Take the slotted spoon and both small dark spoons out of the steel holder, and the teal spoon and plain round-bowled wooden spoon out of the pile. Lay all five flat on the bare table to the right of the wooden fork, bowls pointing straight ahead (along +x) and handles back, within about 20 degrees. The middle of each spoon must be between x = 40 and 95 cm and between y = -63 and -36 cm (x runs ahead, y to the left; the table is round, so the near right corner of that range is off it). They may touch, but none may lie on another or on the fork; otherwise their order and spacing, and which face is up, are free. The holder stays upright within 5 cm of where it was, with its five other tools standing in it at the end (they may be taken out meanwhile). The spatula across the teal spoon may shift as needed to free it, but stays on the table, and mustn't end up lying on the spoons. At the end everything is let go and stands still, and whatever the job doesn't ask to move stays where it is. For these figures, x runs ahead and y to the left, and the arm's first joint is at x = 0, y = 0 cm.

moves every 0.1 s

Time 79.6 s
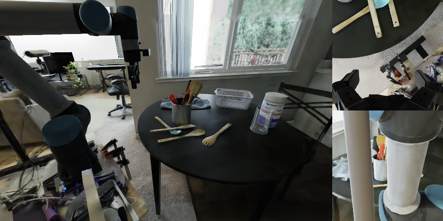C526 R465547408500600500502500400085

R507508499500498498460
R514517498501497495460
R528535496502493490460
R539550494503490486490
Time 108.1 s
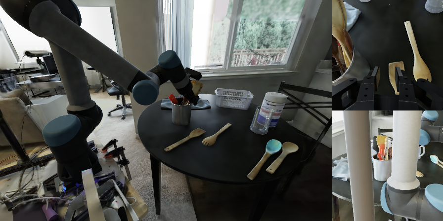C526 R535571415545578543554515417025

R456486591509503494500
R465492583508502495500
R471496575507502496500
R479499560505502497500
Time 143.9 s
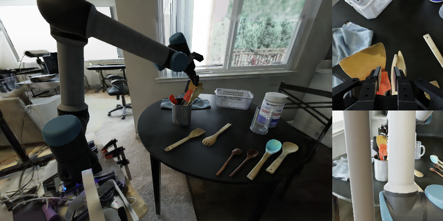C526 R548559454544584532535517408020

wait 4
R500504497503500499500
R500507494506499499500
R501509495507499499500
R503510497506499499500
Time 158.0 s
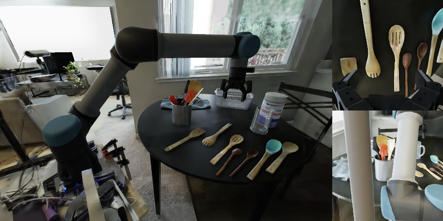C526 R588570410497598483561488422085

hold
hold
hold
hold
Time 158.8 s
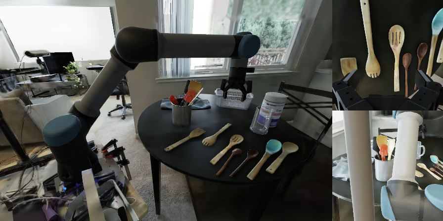C526 R588570410497598483561488422085

done
